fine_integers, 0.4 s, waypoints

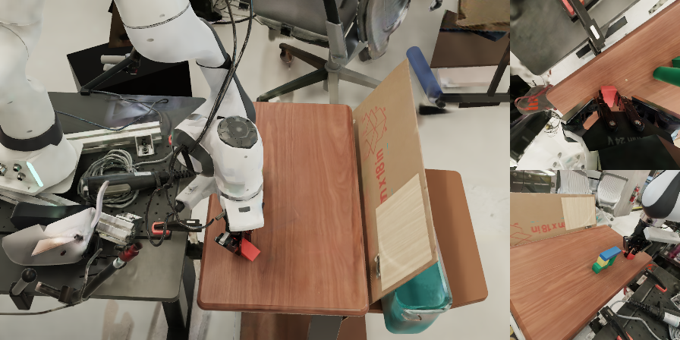R 461 -154 15, 0 0 -100, 51 86 -1, 31. Camera 546 -842 1080, -5 64 -76, 100 8 0
46094,-15360,1480,-8383,-30246,79,3063

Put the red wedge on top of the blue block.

46067,-14026,5225,-8355,-30266,29,4
